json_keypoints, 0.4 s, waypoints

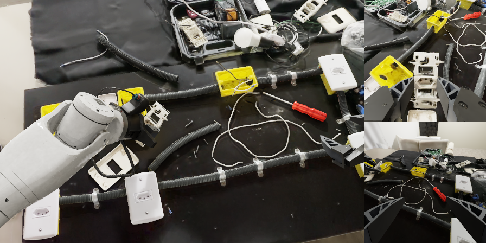R 352 -418 169, 75 30 -59, 36 -93 -2, 89. L 498 -7 74, 31 -46 -83, -82 -57 1, 45. Camera 111 -12 860, 43 -9 -90, -20 -98 0
{"right": {"points": [261.6, -453.9, 239.7, 332.1, -367.0, 170.0, 371.0, -469.2, 167.6]}, "left": {"points": [460.2, 48.2, 173.8, 471.4, -25.7, 74.6, 524.3, 11.4, 74.0]}}

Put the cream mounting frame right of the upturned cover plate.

{"left": {"points": [468.2, 26.3, 135.8, 496.3, -35.0, 36.1, 513.1, -24.1, 36.1]}}
